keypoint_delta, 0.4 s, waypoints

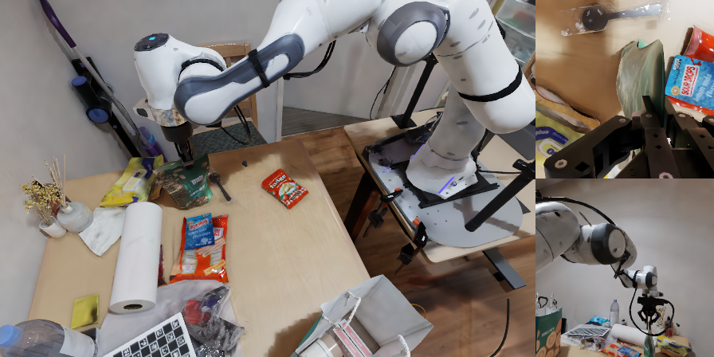R -227 592 540, -2 100 -1, 43 0 -90, 10. Camera 788, 0 77 64, 100 0 0

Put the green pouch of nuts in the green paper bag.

R536430516509499491501499509
